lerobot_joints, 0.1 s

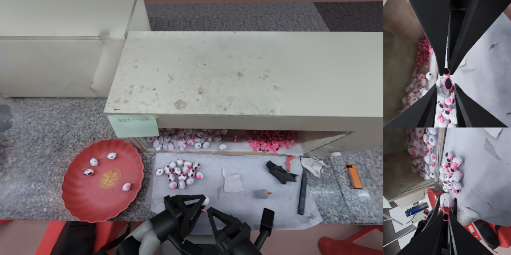R joints -12 58 -69 -134 126 -31 8, 345 -1 97, 67 54 -50, -51 -16 -85, 7. L joints 16 53 -23 -125 -35 -18 -20, 370 25 75, 47 -81 -36, -64 -3 -77, 23. Camera 371 44 538, 43 2 -90, 2 -100 -1
{"right_j1.pos": -12.4, "right_j2.pos": 58.0, "right_j3.pos": -68.9, "right_j4.pos": -133.7, "right_j5.pos": 126.5, "right_j6.pos": -31.4, "right_j7.pos": 8.3, "right_grip.pos": 8, "left_j1.pos": 15.6, "left_j2.pos": 52.6, "left_j3.pos": -22.8, "left_j4.pos": -125.3, "left_j5.pos": -34.9, "left_j6.pos": -17.9, "left_j7.pos": -19.7, "left_grip.pos": 25}

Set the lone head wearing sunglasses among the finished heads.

{"right_j1.pos": -12.4, "right_j2.pos": 57.6, "right_j3.pos": -68.1, "right_j4.pos": -132.4, "right_j5.pos": 126.9, "right_j6.pos": -29.9, "right_j7.pos": 7.4, "right_grip.pos": 3, "left_j1.pos": 15.6, "left_j2.pos": 52.6, "left_j3.pos": -22.8, "left_j4.pos": -125.3, "left_j5.pos": -34.9, "left_j6.pos": -17.9, "left_j7.pos": -19.7, "left_grip.pos": 20}
